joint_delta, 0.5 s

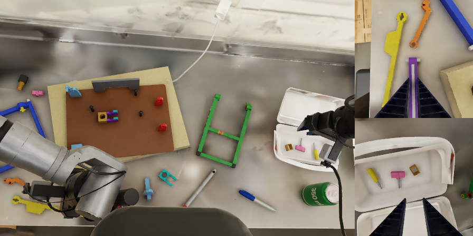R joints -59 -83 67 -60 -110 66 94, 398 -500 75, 4 13 -99, 27 95 14, 33. L joints -84 40 -103 -125 71 91 -110, 200 206 13, 1 51 -86, 100 -2 0, 14. Camera 142 10 878, 32 -13 -94, 1 -99 14

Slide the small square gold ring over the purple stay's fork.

R516521474527508544701502 L500500500500500500500486
